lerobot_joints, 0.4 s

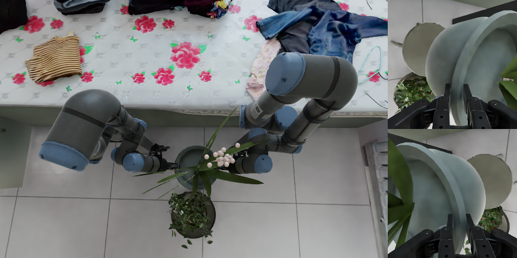R joints 84 -91 -161 -15 58 173, -210 -124 6, 1 53 -85, 1 -85 -53, 20. L joints -200 -110 -158 28 101 -108, -210 95 7, 0 -53 -85, -1 -85 53, 20. Camera -276 8 1126, 24 -1 -97, 0 -100 1
{"right_j1.pos": 84.4, "right_j2.pos": -90.6, "right_j3.pos": -161.4, "right_j4.pos": -15.3, "right_j5.pos": 57.7, "right_j6.pos": 172.6, "right_grip.pos": 23, "left_j1.pos": -200.2, "left_j2.pos": -110.1, "left_j3.pos": -158.2, "left_j4.pos": 28.4, "left_j5.pos": 100.5, "left_j6.pos": -107.9, "left_grip.pos": 23}

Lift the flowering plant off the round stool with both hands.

{"right_j1.pos": 83.9, "right_j2.pos": -80.1, "right_j3.pos": -159.6, "right_j4.pos": -26.6, "right_j5.pos": 57.3, "right_j6.pos": 172.0, "right_grip.pos": 0, "left_j1.pos": -199.5, "left_j2.pos": -99.8, "left_j3.pos": -158.0, "left_j4.pos": 19.2, "left_j5.pos": 100.4, "left_j6.pos": -107.2, "left_grip.pos": 0}
